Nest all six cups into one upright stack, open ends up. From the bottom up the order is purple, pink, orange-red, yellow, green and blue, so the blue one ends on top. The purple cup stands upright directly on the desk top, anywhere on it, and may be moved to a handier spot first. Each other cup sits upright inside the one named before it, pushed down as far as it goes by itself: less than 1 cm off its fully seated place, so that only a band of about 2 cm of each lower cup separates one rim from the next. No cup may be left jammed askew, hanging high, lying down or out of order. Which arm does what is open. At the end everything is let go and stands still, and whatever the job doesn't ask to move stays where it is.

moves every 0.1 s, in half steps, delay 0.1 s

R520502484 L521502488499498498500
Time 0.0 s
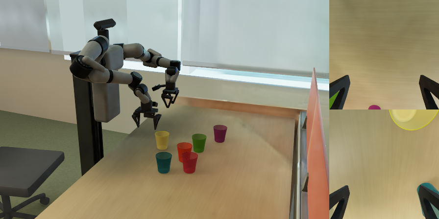C521 R483687667500600502594501466089e415599632 L514684747498600497533504594090e480629825

R541500472 L542504476
R575500449 L579504454498488490500e538526452
R595504439 L605502437499480479500e545524438
R608504428499500498500 L619496425497474474500
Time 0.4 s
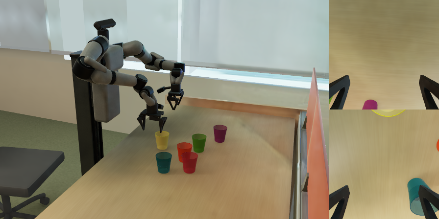C521 R490687660500600501594501465089e417600632 L523686744501600498529502596090e484632821

R606506430 L618498422497474474500
R607508437 L612504424498476477500e544522417
R608508434501498502500 L610504423498476477500e545502415
R603512438e581536528 L619494424497474474500
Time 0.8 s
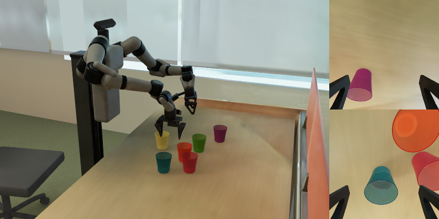C521 R512688641501600499593499464089e429606633 L547688731519598500510498599090e492639805

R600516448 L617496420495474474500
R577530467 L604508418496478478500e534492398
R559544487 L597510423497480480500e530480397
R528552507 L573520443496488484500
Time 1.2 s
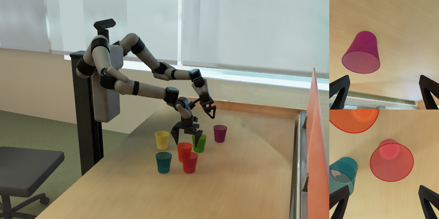C521 R530690624500600498593499462089e444613638 L572689719535593506489498599090e499640786

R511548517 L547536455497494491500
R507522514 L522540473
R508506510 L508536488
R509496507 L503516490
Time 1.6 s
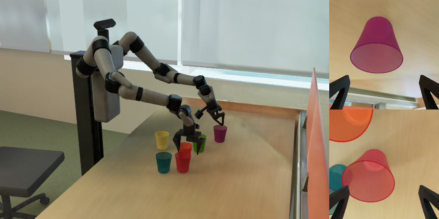C521 R532700625498600500593502464089e449619642 L583697711542591508483499599090e502638772

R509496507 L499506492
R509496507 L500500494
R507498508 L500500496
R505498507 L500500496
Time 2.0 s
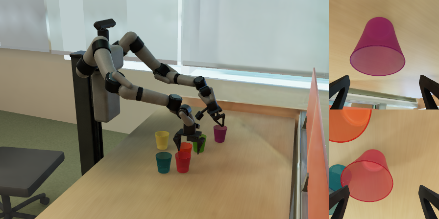C521 R533699625499600500593501464089e449619642 L583698711542591508483499599090e502638771

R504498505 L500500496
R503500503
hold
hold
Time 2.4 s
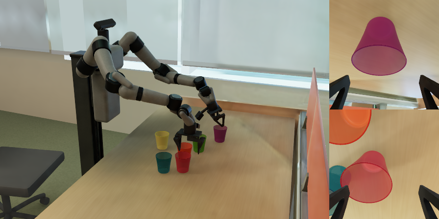C521 R533699625499600500593501464089e449619642 L583698710542590508483499599090e502639771

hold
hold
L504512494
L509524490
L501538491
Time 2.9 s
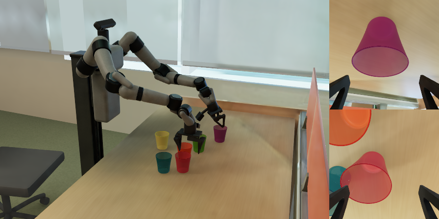C521 R533699626499600500594501465089e449619642 L584700710542590508483499599090e502639770

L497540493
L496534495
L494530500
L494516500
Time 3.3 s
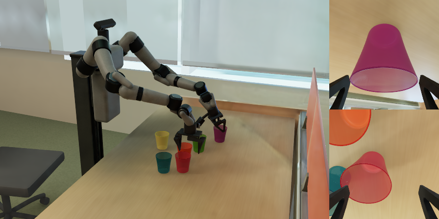C521 R533699626499600500594501465089e449619642 L585706709543590508483500599090e501639766

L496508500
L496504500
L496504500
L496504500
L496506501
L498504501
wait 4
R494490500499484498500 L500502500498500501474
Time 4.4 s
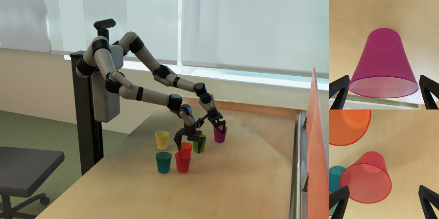C521 R533699626499600500594501465089e449618642 L584707709542590508483500599090e501639766

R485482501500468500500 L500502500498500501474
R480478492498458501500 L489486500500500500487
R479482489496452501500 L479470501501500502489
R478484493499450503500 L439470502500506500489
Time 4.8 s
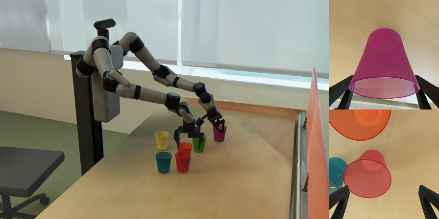C521 R533696627501600500599499489089e446616640 L583706708542591507483500599076e500641768

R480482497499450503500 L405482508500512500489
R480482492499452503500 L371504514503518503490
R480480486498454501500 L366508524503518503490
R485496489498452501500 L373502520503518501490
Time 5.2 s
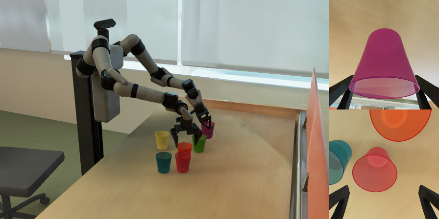C521 R529693628500600501596499528089e445614639 L563701707543590502493501600076e496646783

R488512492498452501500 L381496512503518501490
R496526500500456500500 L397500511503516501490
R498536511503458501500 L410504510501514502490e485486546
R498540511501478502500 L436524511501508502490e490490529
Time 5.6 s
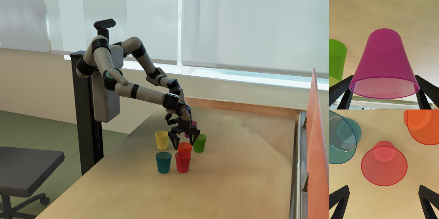C521 R527694625501600499581500558089e448615640 L539700708542591497506501600076e490649796

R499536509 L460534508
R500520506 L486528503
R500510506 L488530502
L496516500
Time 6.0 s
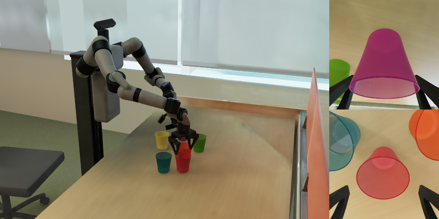C521 R527699626500600499577501564089e450619642 L532706709542591496509500600076e487649799

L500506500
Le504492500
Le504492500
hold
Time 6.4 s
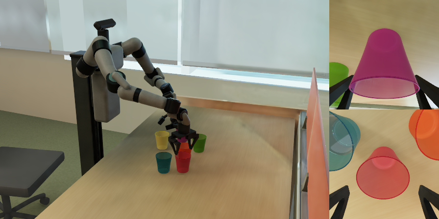C521 R527699626500600499577501563089e450619642 L532707709542591496509500600076e487649799

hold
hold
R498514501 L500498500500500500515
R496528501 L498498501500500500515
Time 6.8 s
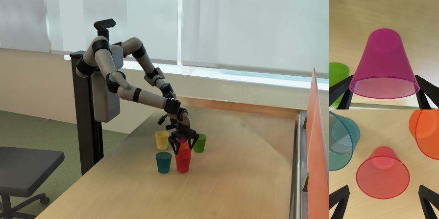C521 R527699626500600499578501563089e450619642 L532707709542591496509500600077e488649799

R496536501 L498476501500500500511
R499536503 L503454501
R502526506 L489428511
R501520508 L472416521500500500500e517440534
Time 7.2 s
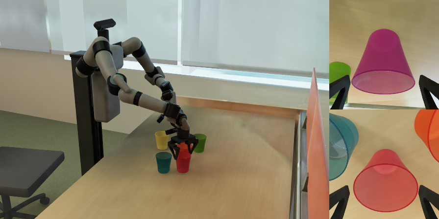C521 R526706625500600499578501562089e451622643 L530703710541591496509500600089e488646801

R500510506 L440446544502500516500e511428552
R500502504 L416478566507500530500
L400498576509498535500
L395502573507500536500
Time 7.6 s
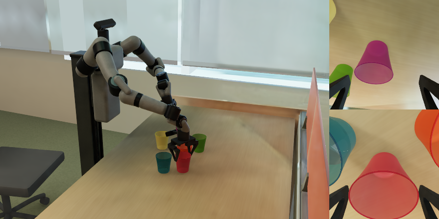C521 R526708626500600499578501562089e452623644 L519694716531595496510502600089e489636809

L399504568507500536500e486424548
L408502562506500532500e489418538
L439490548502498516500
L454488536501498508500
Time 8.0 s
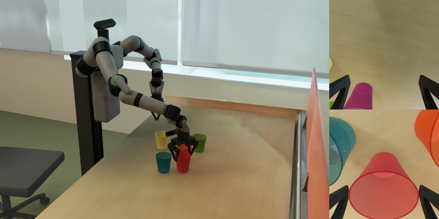C521 R526708626500600499578501562089e452623644 L496695731503600500509500600089e485623819

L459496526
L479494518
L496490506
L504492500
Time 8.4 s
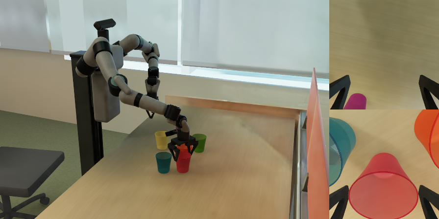C521 R526708626500600499578501563089e452623644 L488695736498600501509499600089e483615822

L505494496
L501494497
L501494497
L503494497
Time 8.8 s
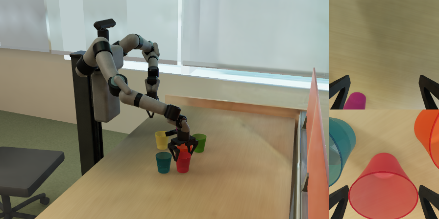C521 R526708626500600499578501563089e452623644 L488695736499600501509499600089e483614822

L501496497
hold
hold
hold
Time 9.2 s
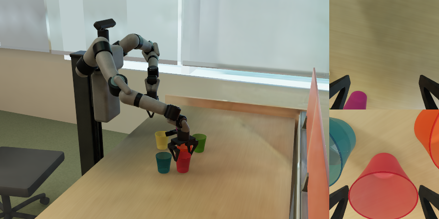C521 R526708626500600499578501563089e452623644 L488694736500600500509500600089e483614822

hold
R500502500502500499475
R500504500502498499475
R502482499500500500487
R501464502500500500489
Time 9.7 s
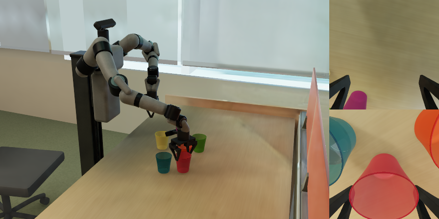C521 R526707627500600500577500563076e452622644 L488694735500600500509500600089e483614822

R500424500498500501489
R500396494496502500489
R504384518
R504390545
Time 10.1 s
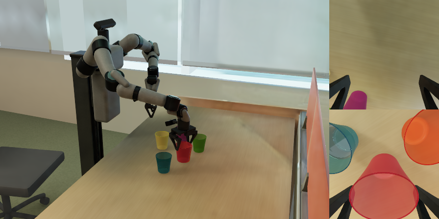C521 R527693631500600501577499564076e448615641 L488694735500600500509500600089e483614822

R502434585
R503470606
R501494621
R501496621
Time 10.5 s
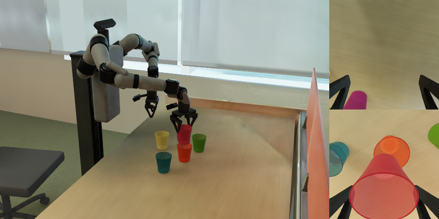C521 R528681650500600500577500563076e444607638 L488694735500600500509500600089e483614822

R507488621
R512486630
R509490633
R507492632
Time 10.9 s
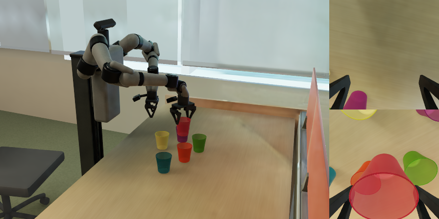C521 R528681675500600500578500563076e447607641 L488694735500600500509500600089e483614822

R508490625e546492538
R508490619e548488544
R511490598
R510498579
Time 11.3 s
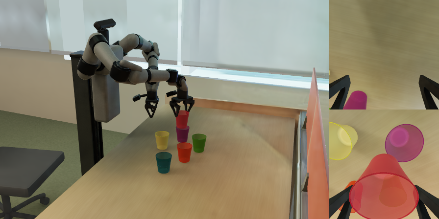C521 R528681697498600499577502563076e455607647 L488694735500600500509500600089e483614822

R506510549
R500520530
R503514507e508496510
R502508499e504490505
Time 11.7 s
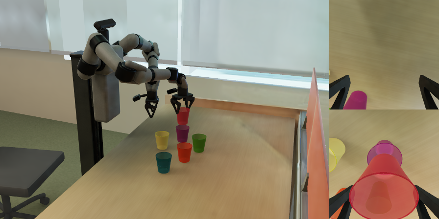C521 R530682709500600500577500564076e460609653 L488694735500600500509500600089e483614822

R506498498
R507494502
R504496500
R504498500
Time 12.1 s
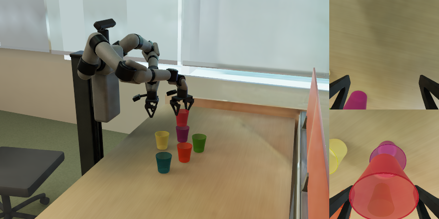C521 R529683709499600499577501564076e461608653 L488694735500600500509500600089e483614822

R504498500
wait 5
R502518506
R505538509
R501560508
R492576507
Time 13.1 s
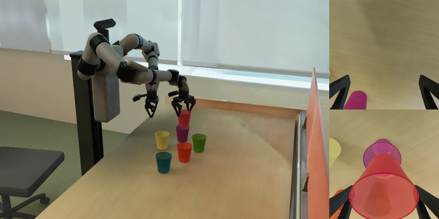C521 R532686709501600500578499563076e462610654 L488694735500600500509500600089e483614822

R489572506
R493558505
R495540504
R495532504
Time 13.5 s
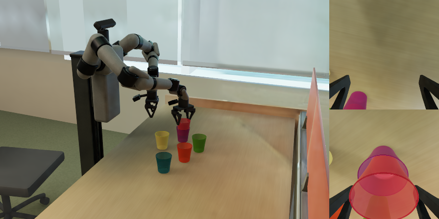C521 R531698709501600499578500562076e463616656 L488694735500600500509500600089e483614822

R493520505
R493510503
R494504502
R494504502
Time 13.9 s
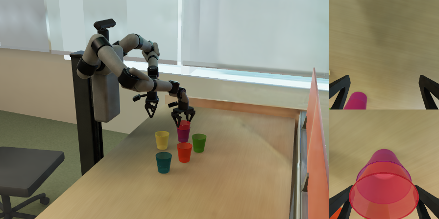C521 R531701710501600499578500562076e463618657 L488694735500600500509500600089e483614822

R494504500
R494504500
R496504500
R498504501
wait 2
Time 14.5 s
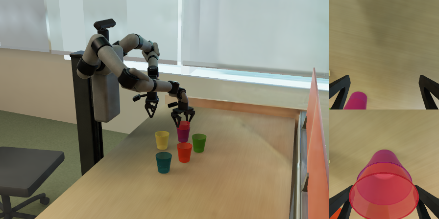C521 R531701710500600499578500563076e463618657 L488694735500600500509500600089e483614822

hold
hold
R500498500502500499515
R500498500502500499515
R498472501500500500512
